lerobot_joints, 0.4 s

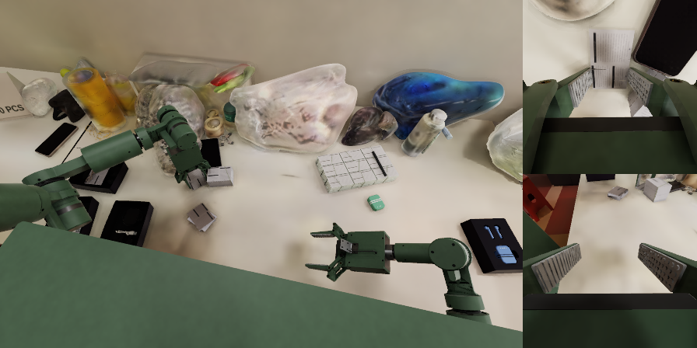R joints 95 -102 76 95 37 -86 110, 337 -86 86, 4 77 -64, 100 -5 0, 85. L joints -118 -76 141 -75 -30 85 -85, 531 350 11, 0 0 -100, 68 -73 0, 57. Torso joints 270. Base. Head 12 58. Camera 116 12 828, 52 11 -85, 20 -98 0
{"right_j1.pos": 94.8, "right_j2.pos": -101.8, "right_j3.pos": 75.7, "right_j4.pos": 95.0, "right_j5.pos": 37.1, "right_j6.pos": -86.1, "right_j7.pos": 110.1, "right_grip.pos": 99, "left_j1.pos": -118.5, "left_j2.pos": -76.2, "left_j3.pos": 140.5, "left_j4.pos": -74.9, "left_j5.pos": -30.1, "left_j6.pos": 85.1, "left_j7.pos": -84.7, "left_grip.pos": 67, "t1.pos": 270.1, "forward.pos": 0.0, "left.pos": 0.0, "turn_left.pos": 0.0, "pan.pos": 12.1, "tilt.pos": 58.1}

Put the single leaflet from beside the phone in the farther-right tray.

{"right_j1.pos": 94.8, "right_j2.pos": -101.8, "right_j3.pos": 75.7, "right_j4.pos": 95.0, "right_j5.pos": 37.1, "right_j6.pos": -86.1, "right_j7.pos": 110.1, "right_grip.pos": 99, "left_j1.pos": -118.6, "left_j2.pos": -74.9, "left_j3.pos": 140.2, "left_j4.pos": -78.5, "left_j5.pos": -30.9, "left_j6.pos": 87.8, "left_j7.pos": -85.5, "left_grip.pos": 62, "t1.pos": 270.1, "forward.pos": 0.0, "left.pos": 0.0, "turn_left.pos": 0.0, "pan.pos": 12.0, "tilt.pos": 58.0}
